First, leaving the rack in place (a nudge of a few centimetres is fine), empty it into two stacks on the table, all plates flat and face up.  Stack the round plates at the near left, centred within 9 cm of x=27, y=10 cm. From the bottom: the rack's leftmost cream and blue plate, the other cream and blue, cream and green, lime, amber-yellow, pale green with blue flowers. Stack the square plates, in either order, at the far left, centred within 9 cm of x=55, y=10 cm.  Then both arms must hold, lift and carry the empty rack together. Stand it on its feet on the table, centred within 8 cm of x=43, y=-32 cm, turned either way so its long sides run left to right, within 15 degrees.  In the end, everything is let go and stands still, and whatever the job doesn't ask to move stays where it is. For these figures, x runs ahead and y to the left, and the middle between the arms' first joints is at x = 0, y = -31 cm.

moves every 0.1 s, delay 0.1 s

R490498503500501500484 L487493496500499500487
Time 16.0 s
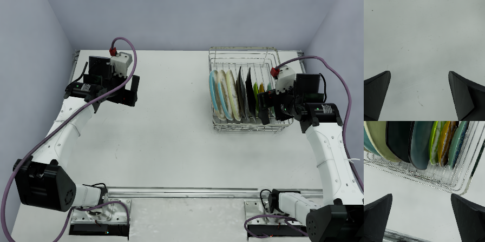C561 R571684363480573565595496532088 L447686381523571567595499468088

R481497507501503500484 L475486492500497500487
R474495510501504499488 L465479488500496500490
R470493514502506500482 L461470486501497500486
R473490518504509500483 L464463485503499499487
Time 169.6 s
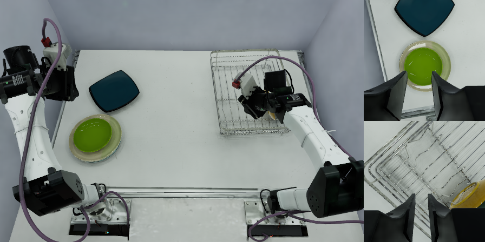C561 R557697374461575553564480575018 L409665369513572568598499482036

R535507501483513510500
R535508501483513510500
R531507501484513510500
R525507501485512510500
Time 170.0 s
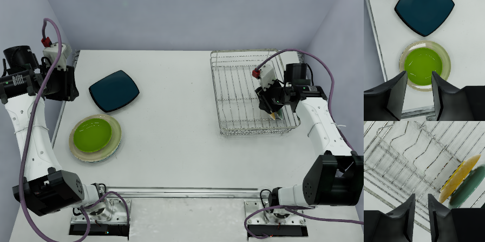C561 R570697377465578553575490565018 L409665369513572568598499482036

R519509500486511511500
R514509499486510511500
R511509499487509510500
R505507498489507509500
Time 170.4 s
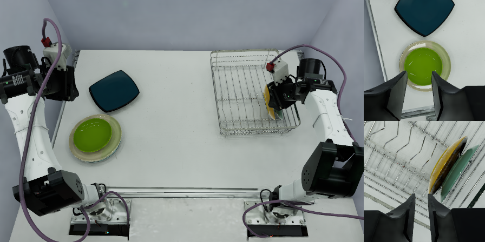C561 R579697380468580551584499555018 L409665369513572568598499482036

R503507498490507508500
R502508497490507508500
R503509499489508509500
R504510500489509509500
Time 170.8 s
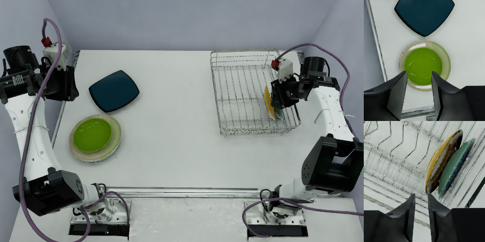C561 R581698380468581550587503550018 L409665369513572568598499482036

R504510500489509509500
R502509499490508508500
R500507498491506507500
R498506497492504506500
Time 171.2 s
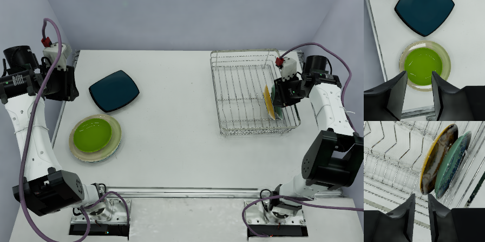C561 R583699382469581549590508543018 L409665369513572568598499482036

R498505496493503506500
R498506495493502505500
R498506495493502505500
R497506496494501504500
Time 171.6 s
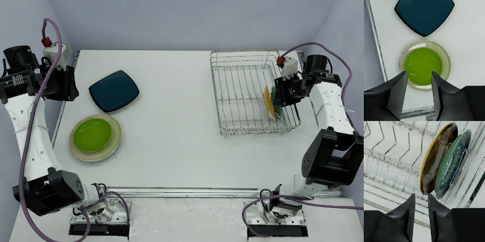C561 R583699382469582548591511541018 L409665369513572568598499482036

R497504496496500503500
R497501497
R498499499
R499498501
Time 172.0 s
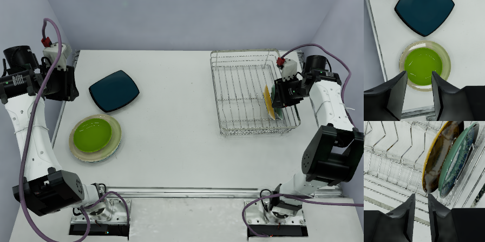C561 R583701381467583544591515539018 L409665369513572568598499482036

R500498501
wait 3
R498507503501501500500
R496512506
R495516507501502499500
R495517505
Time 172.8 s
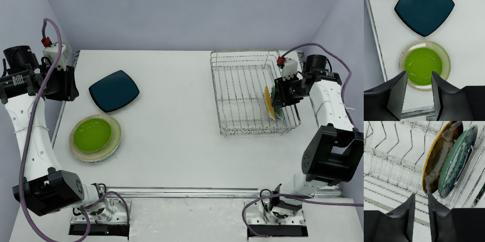C561 R583700382467582546591515539018 L409665369513572568598499482036

R495520504
R495520504
R495521505
R496521504
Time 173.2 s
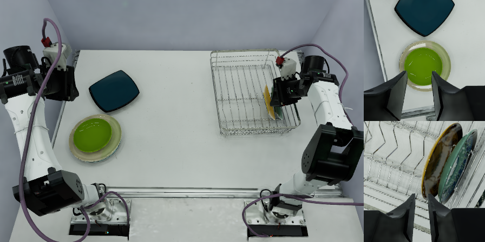C561 R582702383466582547591516538018 L409665369513572568598499482036

R496521504
R497520503
R497519502
R498516500
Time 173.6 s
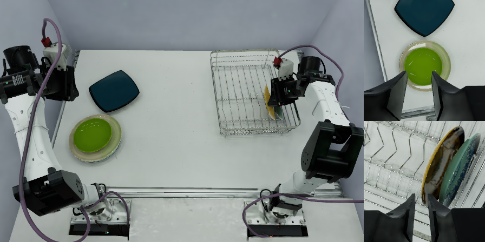C561 R581705385466582547591516538018 L409665369513572568598499482036

R499514499
R499513498
R499514498498500498500
R499514497498500498500
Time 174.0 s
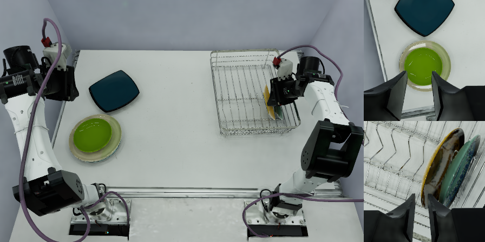C561 R580705386466581547591516538018 L409665369513572568598499482036

R499512497
R500507499
R501502501
hold
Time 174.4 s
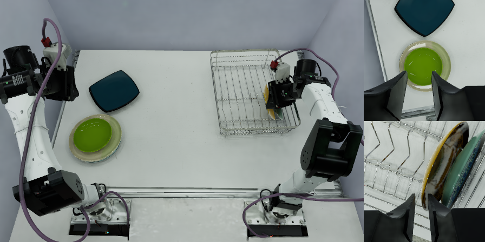C561 R580709385467583545591515538018 L409665369513572568598499482036

hold
hold
hold
R500500499499500500482
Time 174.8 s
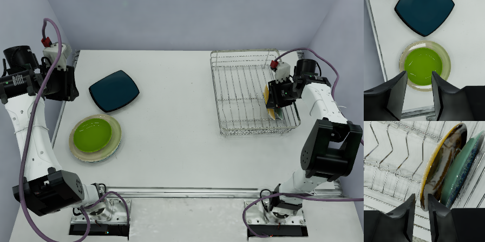C561 R580709385468583546591515538018 L409665369513572568598499482036

R500500499499500500482
R500500499499500500490
hold
hold
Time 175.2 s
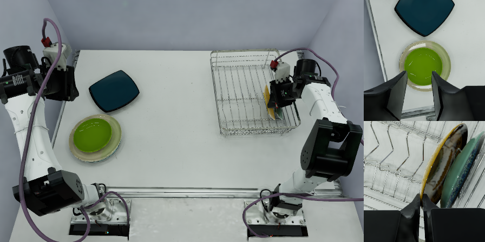C561 R580709385468583546591515538003 L409665369513572568598499482036

hold
R498487499499500502498
R497475499499500505498
R492458499499500505498
R487443500501500504498
R479433500504498500498
R475430500505498496498
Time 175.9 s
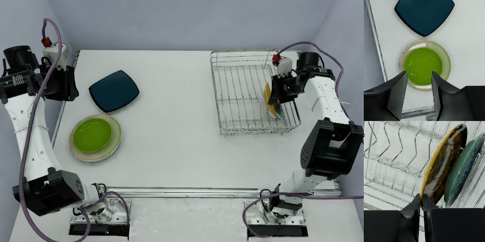C561 R578700385465583543591519537003 L409665369513572568598499482036

R469440496509492493498
R466451492512487492498
R463466486513484493498
R460470486516482493498
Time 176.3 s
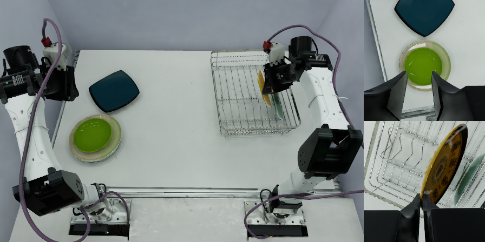C561 R568686385465583544588512546003 L409665369513572568598499482036

R468474490516485494498
R466480492516485494498
R465483497517486494498
R463486499517486495498
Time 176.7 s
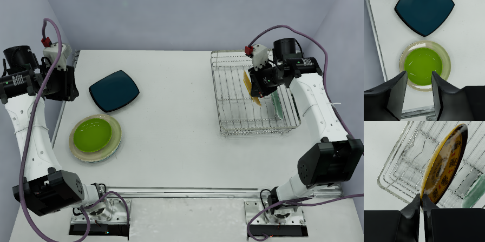C561 R555683379463582544579503561003 L409665369513572568598499482036

R459486498518485495498
R459484499520486496498
R459484500521486496498
R458485501521486497498
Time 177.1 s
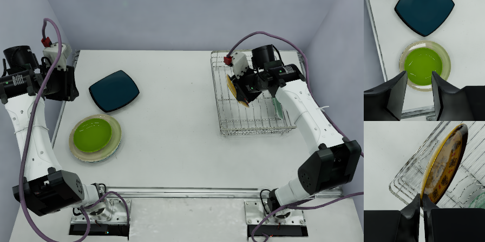C561 R543685376461581543569495572003 L409665369513572568598499482036

R457485502521486497498
R457486503521486498498
R470484505518491499498
R470484506518491500498
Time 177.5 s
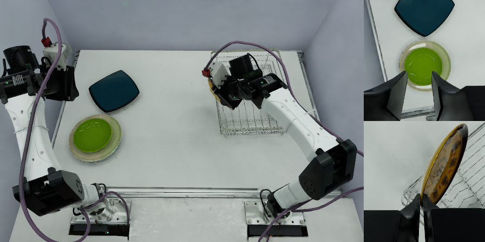C561 R528688372457579544555484582003 L409665369513572568598499482036

R468485506518490500498
R460489503519488499498
R467489503516490500498
R464491504515489500498
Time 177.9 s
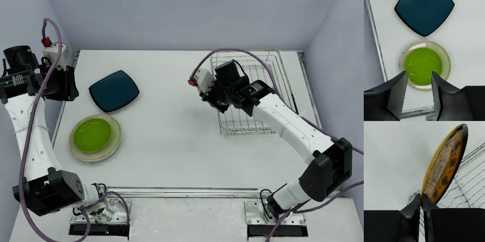C561 R518688369454576546545475586003 L409665369513572568598499482036

R464494506515489500498
R458499506516488498498
R465497505514490499498
R463496503514489500498
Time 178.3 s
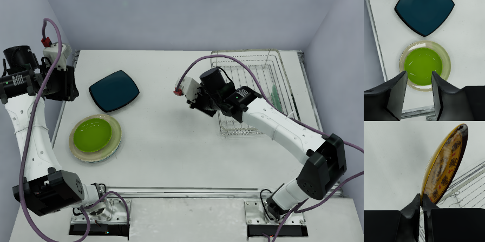C561 R508691367452575546533467588003 L409665369513572568598499482036

R463495505515489500498
R457497505517488500498
R451500502517486499498
R448499500517485500498
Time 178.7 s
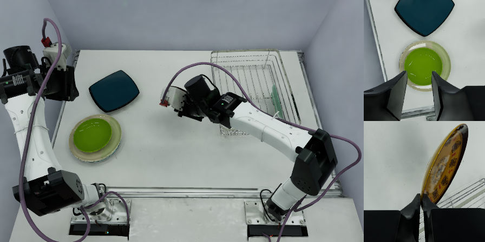C561 R497695365449573545521460589003 L409665369513572568598499482036

R449497501517485500498
R463489506515490502498
R461486507515490503498
R457482508516489504498
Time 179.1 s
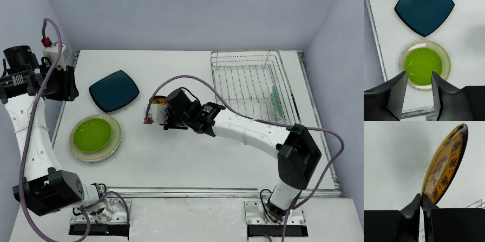C561 R488702362448574542507454589003 L409665369513572568598499482036

R448481507517487504498
R454479506515489505498
R454479504515489505498
R454479505516489505498
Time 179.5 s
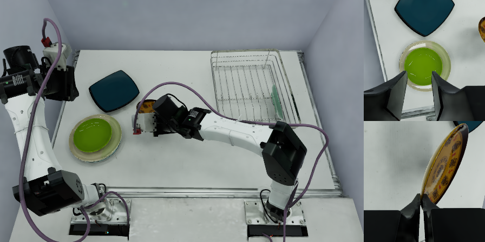C561 R478706360446574540494449586003 L409665369513572568598499482036

R447479505517487505498
R454479505515489506498
R454481503514488505498
R453480503515488505498
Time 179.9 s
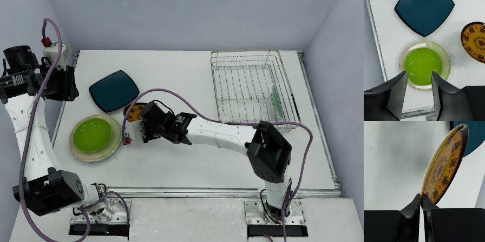C561 R468709359444573539483443581003 L409665369513572568598499482036

R445479503516487505498
R453479502514489506498
R454481500513488505498
R454482501514487505498
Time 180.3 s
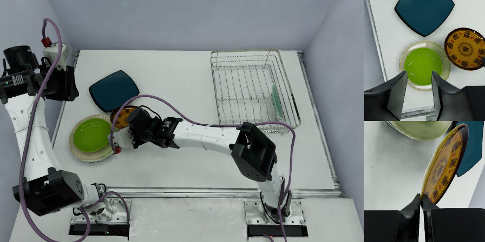C561 R456713356441572537470439573003 L409665369513572568598499482036

R447481502515486505498
R444485499515484504498
R443488495515483503498
R448487495515483503498
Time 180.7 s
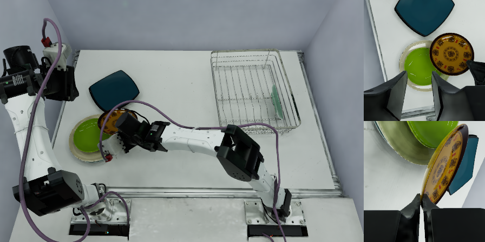C561 R443716356438570535459433563003 L409665369513572568598499482036

R455487496514484502498
R463486498513485502498
R468484499512486502498
R472483499510487502498
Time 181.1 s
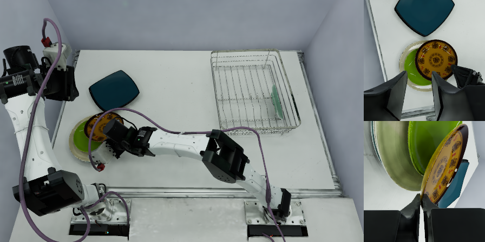C561 R434720355436570533450430552003 L409665369513572568598499482036

R477481499508490503498
R480481498508490504498
R482483497508490504498
R482484497508489504498
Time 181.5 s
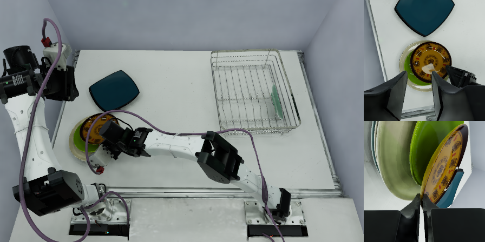C561 R430722355436570531443429543003 L409665369513572568598499482036

R481485498508489504498
R480486498508489504498
R480485498507490505498
R482483499506492505498
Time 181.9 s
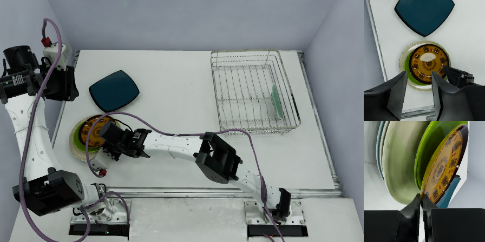C561 R429724354436571529438430535003 L409665369513572568598499482036

R484480499504494506498
R485479499503496507498
R487478499503496507498
R487478500503497507498
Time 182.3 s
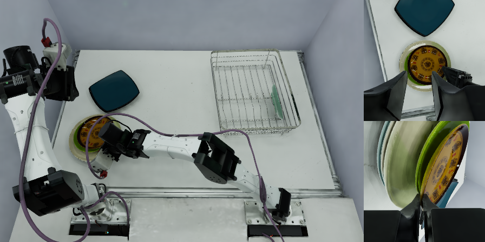C561 R428725354436571528436430532003 L409665369513572568598499482036

R487478500503497507498
R488478500502498507498
R489480500502498506498
R492485500502499505498
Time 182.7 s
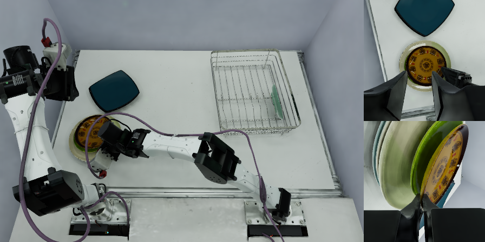C561 R426722354433569528438427530003 L409665369513572568598499482036

R496490500501500503498
R499495501
R501497501
R501497501
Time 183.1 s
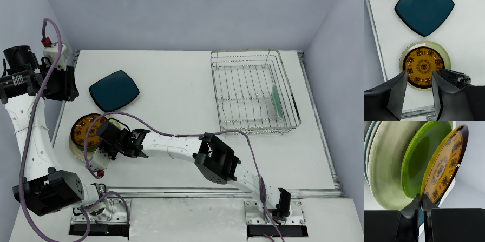C561 R424720354431567528440426529003 L409665369513572568598499482036

R501497501
R501497501
R501497501
R501498501
R501498501
R501498501
R501498501
R501498501
R501498501
R501498501
R501498501
R501498501
R500503500501499500498
R499507500
R498510500502498499498
R499510500
R499514499
R500517499
R500520499
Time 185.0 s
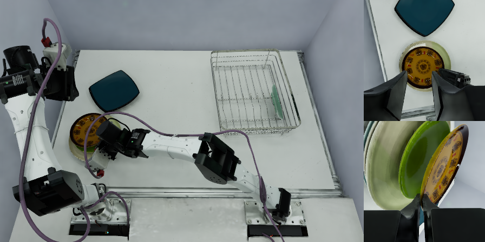C561 R424719354430566528440425528003 L409665369513572568598499482036

R501524499
R502526498500499497498
R503527498500499496498
R503526498500499496498
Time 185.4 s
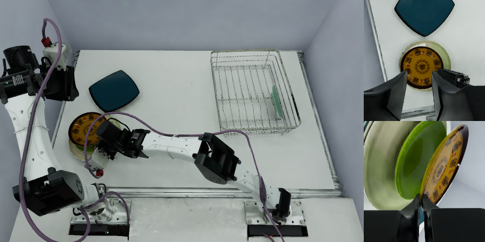C561 R423719354429564528442423527003 L409665369513572568598499482036

R503526498500498495498
R503527498500498495498
R504527498500498495498
R504526498500499495498
R504525498500499496498
R502518499500500497498
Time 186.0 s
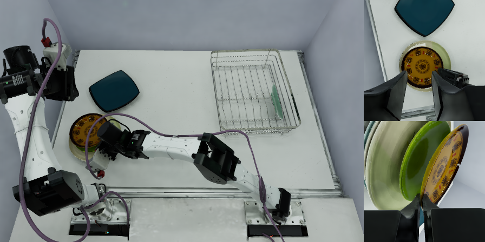C561 R424723354430566528439425527003 L409665369513572568598499482036

R501508499
R498497500
R499494500
R499495500
